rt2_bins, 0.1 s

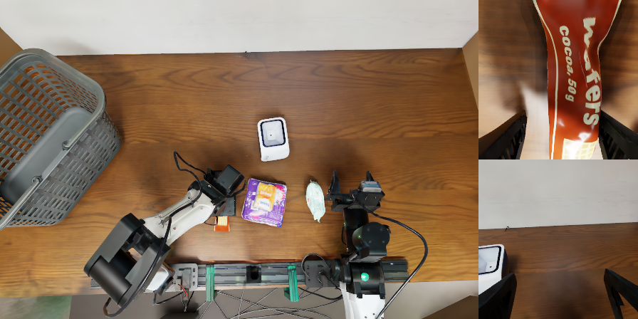R 242 -261 184, 99 -7 -10, -7 -100 2, 81. L 199 92 17, 9 -3 -100, 2 -100 3, 62. Camera 39 30 944, 32 0 -95, -2 -100 0

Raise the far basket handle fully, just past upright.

0 128 128 128 128 128 128 43 129 128 138 126 126 128 90
